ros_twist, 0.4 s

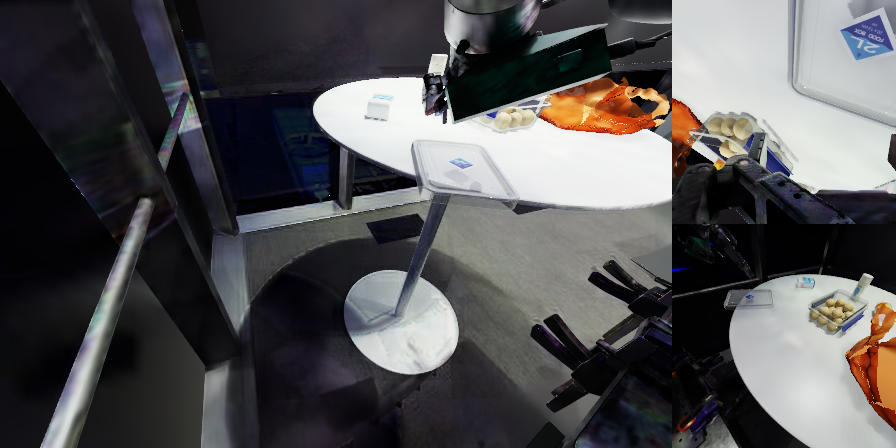R 557 82 101, 27 -65 -71, 60 69 -41, 88. Camera 300 522 226, 63 -44 -64, -54 -84 4

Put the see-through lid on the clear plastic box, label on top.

twist: {linear: {x: -0.065, y: 0.089, z: -0.002}, angular: {x: -0.59, y: 0.32, z: 0.09}}
gripper: {position: 0.088}
